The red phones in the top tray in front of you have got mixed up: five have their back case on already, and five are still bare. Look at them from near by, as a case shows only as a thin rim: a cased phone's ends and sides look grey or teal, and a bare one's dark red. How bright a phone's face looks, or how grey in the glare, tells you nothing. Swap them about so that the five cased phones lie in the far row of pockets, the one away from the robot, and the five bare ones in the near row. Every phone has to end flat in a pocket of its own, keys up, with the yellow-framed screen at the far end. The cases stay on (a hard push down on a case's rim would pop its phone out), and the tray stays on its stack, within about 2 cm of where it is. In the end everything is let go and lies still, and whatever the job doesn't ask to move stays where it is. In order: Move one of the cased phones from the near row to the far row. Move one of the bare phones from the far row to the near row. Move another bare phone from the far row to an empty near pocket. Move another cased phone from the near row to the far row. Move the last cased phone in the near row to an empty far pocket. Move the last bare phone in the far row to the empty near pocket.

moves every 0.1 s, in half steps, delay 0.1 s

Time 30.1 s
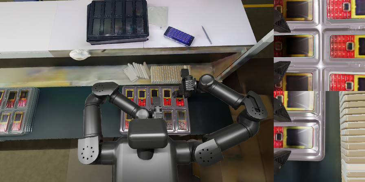C569 R580768336501600501600499499068e634677283 L533768294500600501600500498068e450694318

R500520498 L500520500
R500510498500500500475 L500510500498498500475
R500504498500500500475 L500504500498498500475
R500500498500500500481 L500500502500500500480
R500500498500500500489 L500500502500500500484
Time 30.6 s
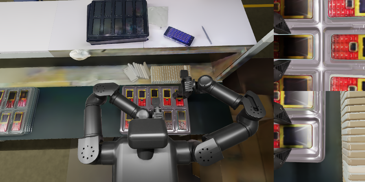C569 R580770336501600501600499499055e634678283 L533771294500600500600500499060e450695318

R500476498500500500489 L500476502500500500484
R500454498500500500489 L498452502500500500484
R492454496 L486452511
R484468491 L475464517
R473478477 L453474524
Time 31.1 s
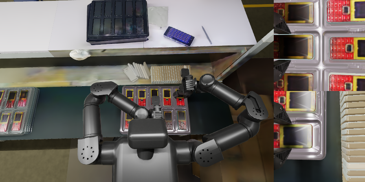C569 R579764335501600500600499499055e634677282 L530763295499600499600501499060e446692318

R467480473 L441476529
R475486479 L453482522
R475488479 L453490522e444474491
R471488473 L443496527e429474483
R467488469 L435498533
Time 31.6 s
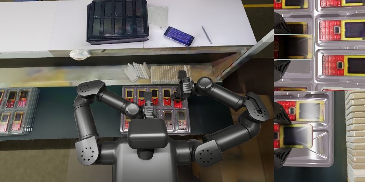C569 R573761329501600500600499498055e634676282 L519760300500600499600500498060e432689316

R467492471 L437498529
R465494472 L435498529
R467496469 L437498529
R467498467 L437498529
R465498468 L435498531
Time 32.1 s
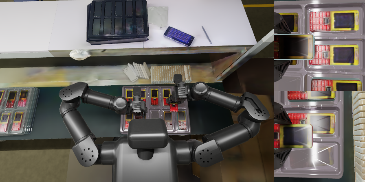C569 R565760322501600501600499498055e634676282 L503760308500600499600500498060e414686308

R467498467 L439498531
R467498467 L437500533
R465498468 L435500533
R467498467 L437498533e454480458
R467498467 L437498533e458480458
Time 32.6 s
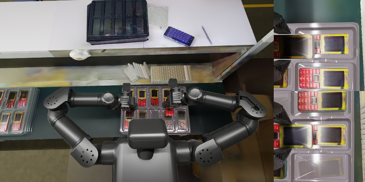C569 R557760315501600501600499498055e632676286 L487760315500600499600500498060e399684298

R465500468 L433498535
R467500467 L435500533
R469498467 L437498533
R467498467 L433498533
R467498467 L437498533
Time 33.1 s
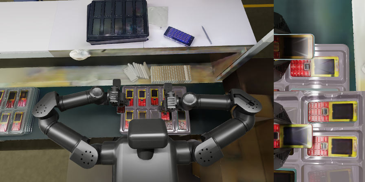C569 R549760308501600501600499498055e629676291 L471760322500600499600500498060e390682288

R466500465 L437498533
R466502465 L433498535
R469502467 L435498533
R471506471 L441498531
R473508475 L449498526
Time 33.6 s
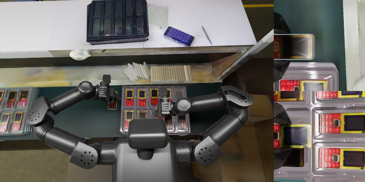C569 R541760301501600501600499498055e623676298 L456760329500600500600500498060e385682281

R477508475 L457498524
R483506479 L465498518e496486492
R489506484 L473498513e498486494
R491506488 L477498513
R491506488e487492513 L480498511
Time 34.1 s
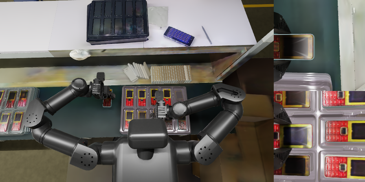C569 R536762297501600501600499498055e617678303 L447760333500600500600500498060e384680278

R493506488e486492511 L482498509
R496504490 L484498509
R494504492 L486498509
R492504492 L486498509
R494504490 L486498507
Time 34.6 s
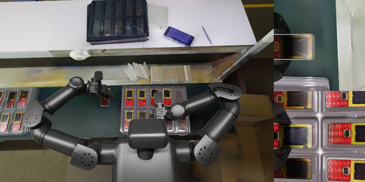C569 R534763295501600501600499498055e614677306 L443761335500600500600500498060e384680278

R496502492 L490498504
R498500494 L496498504e500486500
L498498502e500486500
L498496504
L500496502
